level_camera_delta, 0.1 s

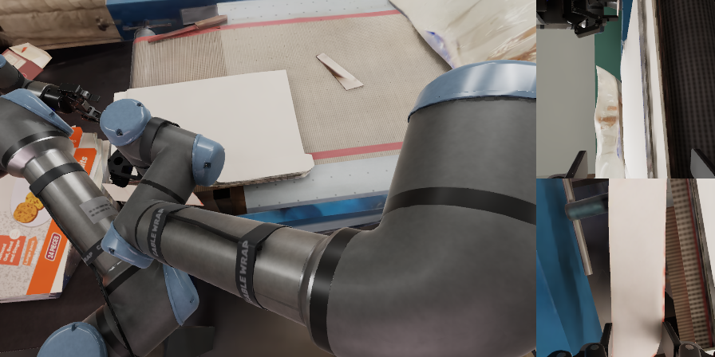R -229 700 287, 1 100 0, 6 0 100, 45. L -485 715 563, 97 8 -21, -7 100 2, 88. Camera 760, -2 90 43, 100 2 0

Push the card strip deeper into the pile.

R500500500500500500460 L504498502500500500500
